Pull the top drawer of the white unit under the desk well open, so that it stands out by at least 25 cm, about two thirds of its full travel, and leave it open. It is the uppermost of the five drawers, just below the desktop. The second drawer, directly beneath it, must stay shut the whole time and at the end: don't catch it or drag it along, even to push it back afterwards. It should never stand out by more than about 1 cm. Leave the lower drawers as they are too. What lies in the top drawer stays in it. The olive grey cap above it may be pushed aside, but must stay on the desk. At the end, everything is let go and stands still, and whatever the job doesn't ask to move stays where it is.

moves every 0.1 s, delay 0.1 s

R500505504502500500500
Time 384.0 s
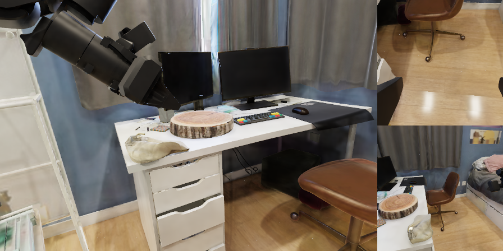C516 R491518345568565535546499411086

R501510509503499500500
R502523522508498501500
R503533531512497502500
R502544541516497504500
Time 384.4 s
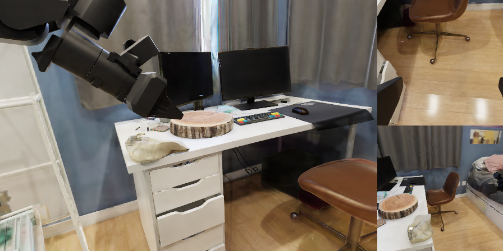C516 R492525351567562540547505412086

R502548546517497505500
R501550549518496506500
R500550549518496507500
R499549549518496508500
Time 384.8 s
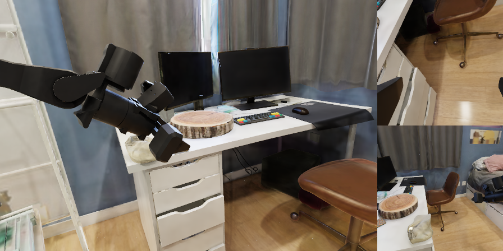C516 R493542367562557554549526417086

R498548549517496509500
R498547549517496510500
R497547549517496511500
R495546549516496512500
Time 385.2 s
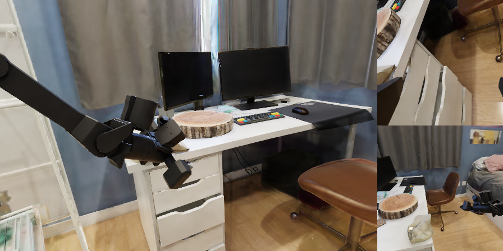C516 R493562386553549569547551428086

R495545550516496513500
R495544550516496514500
R494544550515495515500
R493543550514495515500
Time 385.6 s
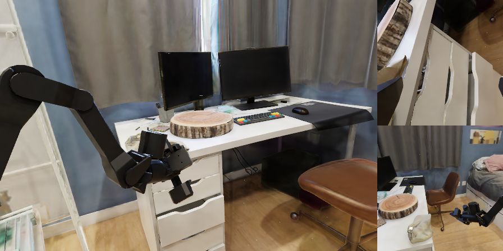C516 R490584408540539583537576446086

R492542550514495516500
R491540549513495516500
R491539548512494516500
R492533541510495514500
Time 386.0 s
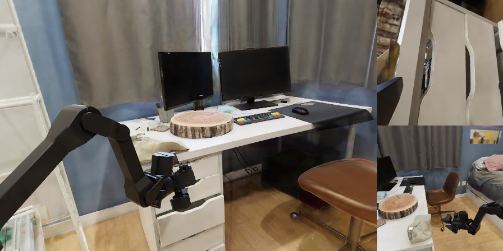C516 R487602428528530591521591463086

R492527535509495513500
R495517523505497509500
R497509514503498505500
R499503506
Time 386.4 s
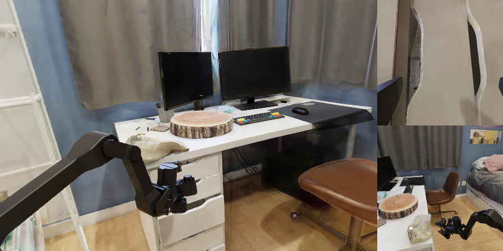C516 R484612439518525595508596474086

R500500502
hold
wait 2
R500501505
R500501509
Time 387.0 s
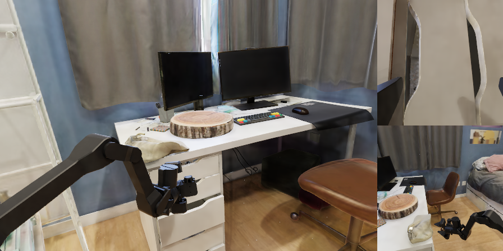C516 R484613440518524595507596474086

R502502517500498500500
R503503523500496501500
R504503526500496501500
R502505525500497501500
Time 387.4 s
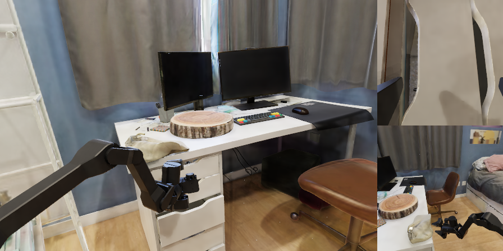C516 R485614447515524596507596475086

R501505523
R500505521
R501505516
R501503513
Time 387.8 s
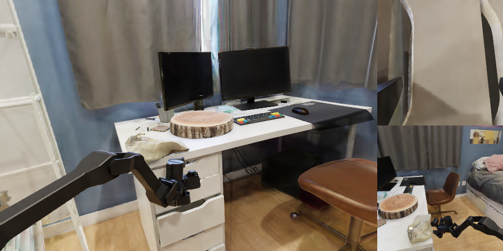C516 R486616456513524596507596475086

R501502508
R501502505
R500500502
hold
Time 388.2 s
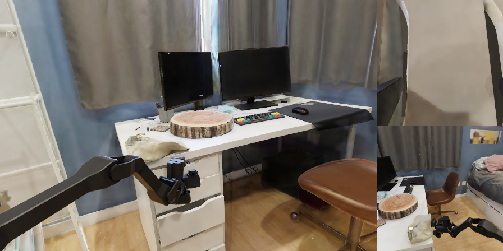C516 R486617459513524596507596474086

hold
hold
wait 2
R500502500499500500500
R500506499
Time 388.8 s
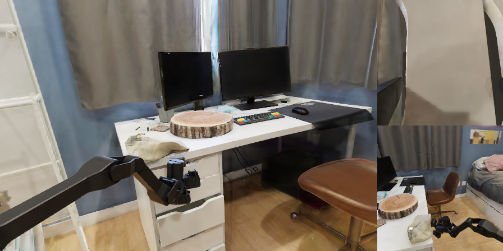C516 R486617459513525596507596474086

R499509498498500500500
R499512496496500500500
R500512495496500500500
R500513494497500501500
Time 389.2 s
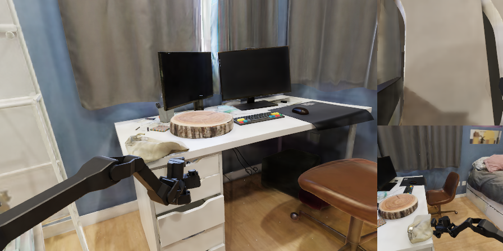C516 R486618459513526596508596473087

R502513488496501501500
R504513483495501500500
R508511476495502500500
R509511472494503500500
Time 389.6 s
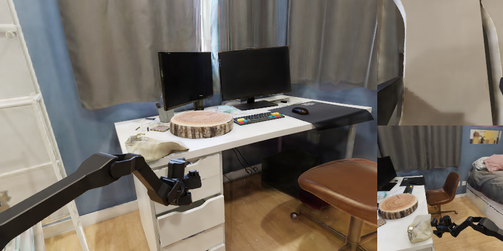C516 R487618456514528595509595471087

R512511466493504500500
R513511463492504499500
R513511460492504499500
R514510459492504499500
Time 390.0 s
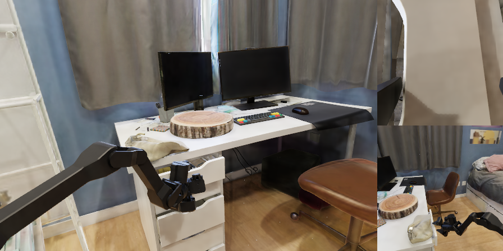C516 R492618444519533592510593465087

R514510458492505500500
R514510458492505500500
R514510458492505500500
R514510458492505500500
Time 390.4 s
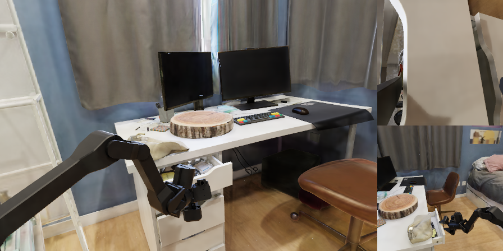C516 R497617431524539589510590458087

R514509457492505501500
R514508458491505501500
R514507458491505501500
R513508458492505501500
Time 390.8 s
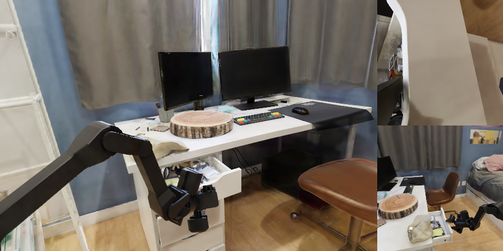C516 R503617416529546584509586450087

R514507459492505501500
R513506460492505501500
R512507462493505501500
R511508464493505502500
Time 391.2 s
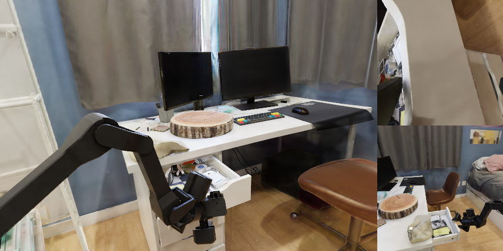C516 R509617400534554577506581441087

R509507471494504502500
R506507476495503502500
R504503484496503501500
R503498490497502501500
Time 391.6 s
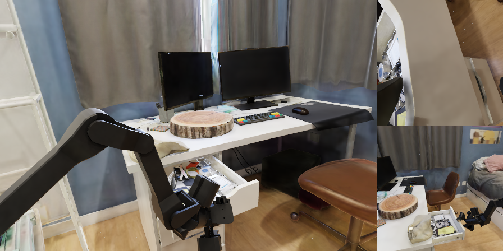C516 R513616391537558573503577437087

R501494495
R501490498
R500493499
R500497500
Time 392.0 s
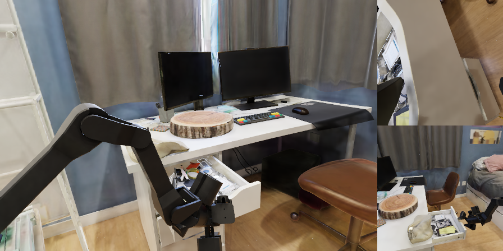C516 R514615388537562569500575434087

hold
hold
R500495498
R500488498
R501484491500502500500
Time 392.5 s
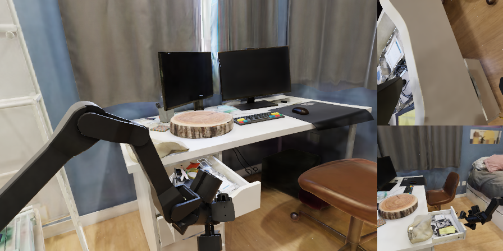C516 R514613388537562569500575433087

R501483485500504500500
R503484475500506500500
R504486471500506500500
R503490473500506500500
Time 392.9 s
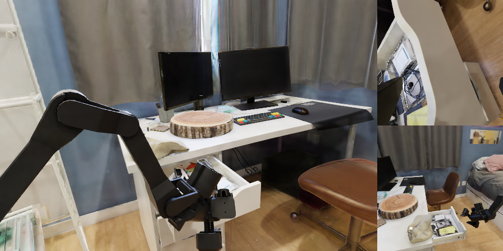C516 R515606381541562567497575434087

R503492476500505500500
R501496485500503500500
R502498491
R500500497
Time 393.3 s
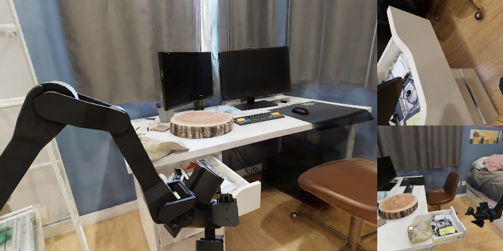C516 R516604373545562564492575434087

hold
hold
hold
hold
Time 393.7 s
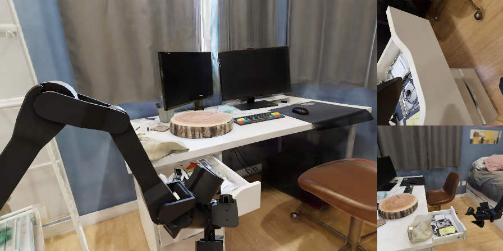C516 R516604373545562564492575434087

hold
hold
hold
hold
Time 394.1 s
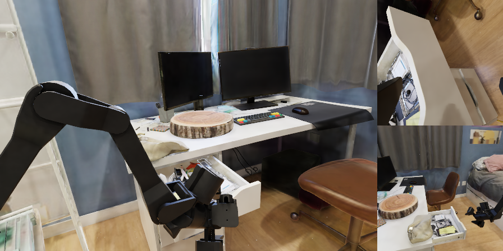C516 R516604373545562564492575434087

hold
hold
hold
hold
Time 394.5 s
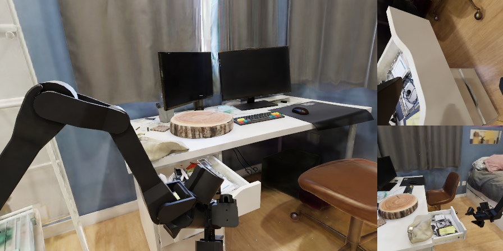C516 R516604373545562564492575434087

done
